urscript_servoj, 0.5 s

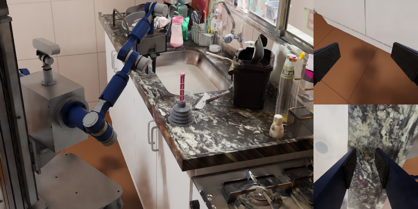R joints 34 98 122 7 -25 117 124, 495 -191 37, 1 0 -100, -94 35 -1, 29. L joints -77 -90 103 -98 20 41 -22, 567 390 -582, 73 2 -68, 2 -100 -2, 86. Torso joints 157. Base. Camera -871 -1633 903, 62 63 -47, 72 -70 0
servoj([0.5978, 1.7129, 2.1260, 0.1193, -0.4334, 2.0407, 2.1575]) # right
rq_move(169) # right
servoj([-1.3496, -1.5645, 1.8046, -1.7059, 0.3431, 0.7121, -0.3923]) # left
rq_move(0) # left
set_torso([0.157])
set_base([0.000, 0.000, 0.0000])

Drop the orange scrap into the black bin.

servoj([0.5936, 1.7182, 2.1267, 0.1156, -0.4334, 2.0414, 2.1609]) # right
rq_move(170) # right
set_base([0.000, 0.000, -0.0005])
